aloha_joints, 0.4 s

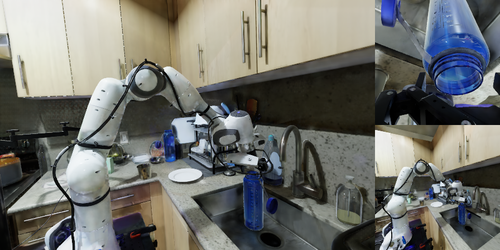R joints 1 22 -6 -113 32 154 -58, 697 -36 271, 38 18 -91, -42 91 1, 84. Camera 36 -669 632, 45 89 -11, 89 -46 -6
[0.022, 0.387, -0.102, -1.976, 0.559, 2.696, -1.004, 0.98]

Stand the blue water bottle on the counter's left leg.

[0.023, 0.387, -0.100, -1.978, 0.560, 2.707, -1.005, 0.87]
